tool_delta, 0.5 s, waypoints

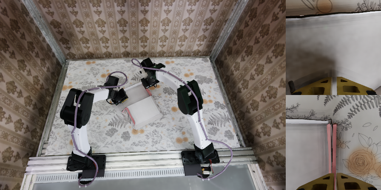R 42 876 610, -16 95 28, 87 0 48, 0. L -104 921 528, 45 85 28, 75 -53 39, 0. Camera 935, 1 86 52, 100 -1 0

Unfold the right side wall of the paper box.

R486497525500498501500 L488474509508496499500
